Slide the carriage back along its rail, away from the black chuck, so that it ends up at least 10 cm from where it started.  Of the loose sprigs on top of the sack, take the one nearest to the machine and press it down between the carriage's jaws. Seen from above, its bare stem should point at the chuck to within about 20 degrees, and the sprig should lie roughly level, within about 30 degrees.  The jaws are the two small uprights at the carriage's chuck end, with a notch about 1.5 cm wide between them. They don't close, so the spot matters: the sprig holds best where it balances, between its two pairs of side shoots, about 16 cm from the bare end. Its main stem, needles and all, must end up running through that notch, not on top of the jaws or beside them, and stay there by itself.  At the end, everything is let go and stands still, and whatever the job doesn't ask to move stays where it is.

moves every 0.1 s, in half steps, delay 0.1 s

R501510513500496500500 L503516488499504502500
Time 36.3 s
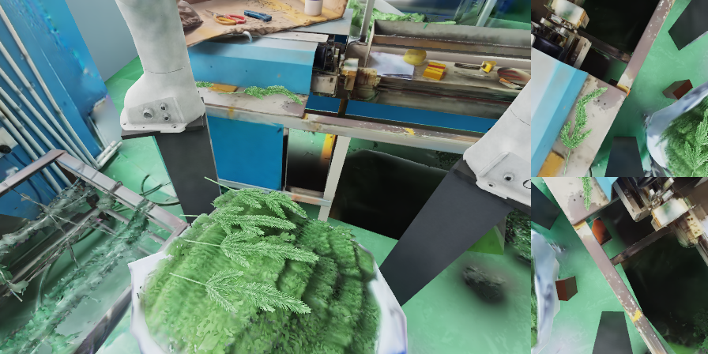C548 R579520418503600500575497566078e657454329 L520519428499600503519503402078e404455404

R503522528502494501500 L505532474500506504500
R508548558502484501500 L511570444499514508500
R514574587500478500500 L519604417498520514500
R521604618501470498500 L524642390496524518460
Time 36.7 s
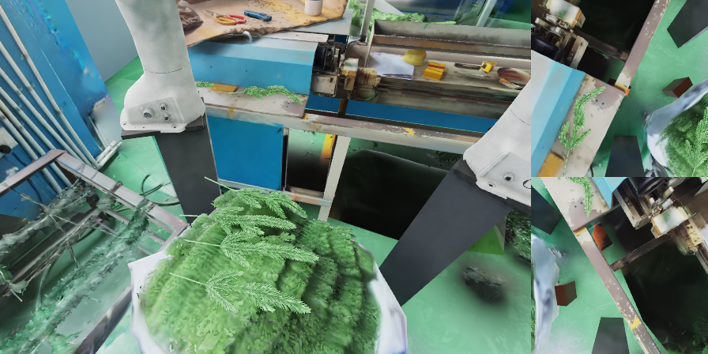C548 R579522422500600503572498570078e655452332 L521523423498600504515504401078e406453405

R523624639499466497500 L526664376495528522460
R518640645499462497500 L515674369496528524475
R513648645500460496500 L503676368495528526500
R505654639502460494500 L479672369495526526512
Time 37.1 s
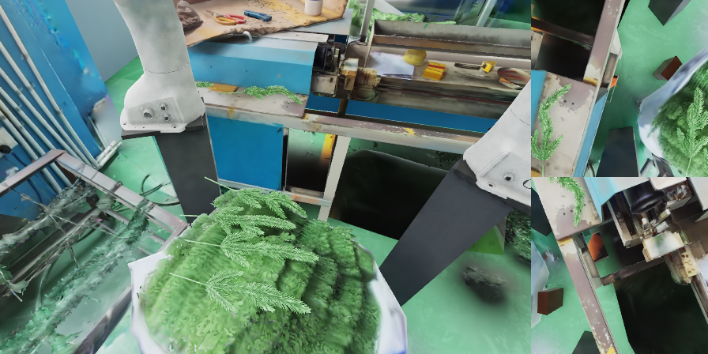C548 R581542443496600505557498582078e644447349 L523549403488599504496503400038e420448407

R496656634502460494500 L459666369495526526500
R486660627502460494500 L438660373495526526500
R477664619502460496500 L423654377498526525500
R472656605499464497500 L419644386497524523500
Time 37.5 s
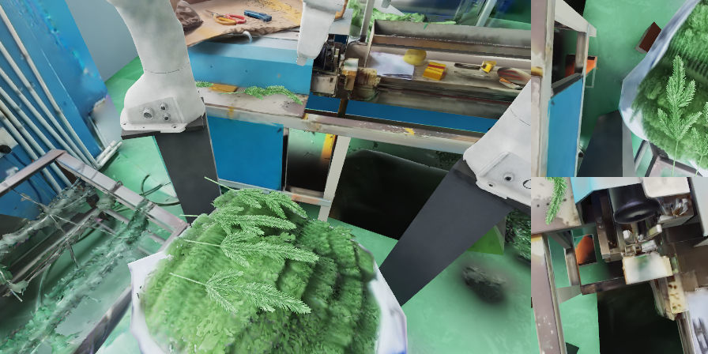C548 R581561458495600507542495591078e630447367 L516568386478597505482501402036e436446406

R469648596499466497500 L418636392498522521500
R475620578499474497500 L435610415496516518500
R479592563501478498500 L448588434498512514500
R484556541500486500500 L469556460498504510500
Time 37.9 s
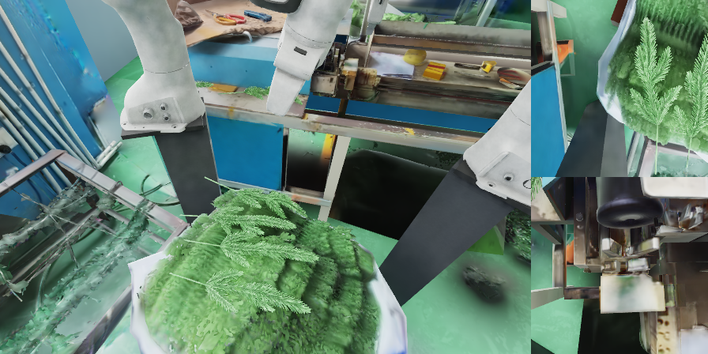C548 R578579470495600507529495596078e616452384 L506585373471595508470498405036e450446403

R488528523499492502500 L486532477499500506500
R494512513 L496514485
R499504506 L498506488
R500504504 L498506488
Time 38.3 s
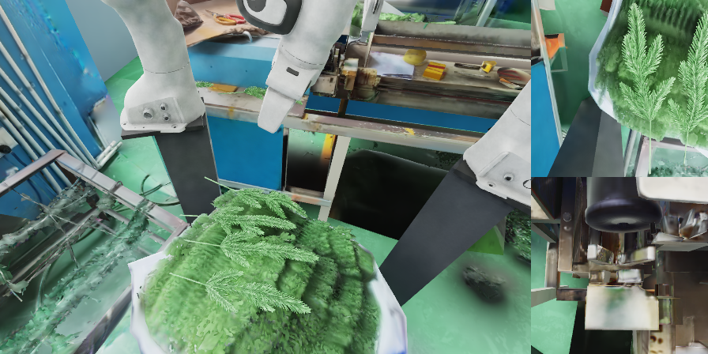C548 R576582472495600507526494596078e612455389 L504588371469595508468497405036e455447402

R501506503 L498506490
R501506503 L496506489
R501506503 L497506492
R499504502 L497506492
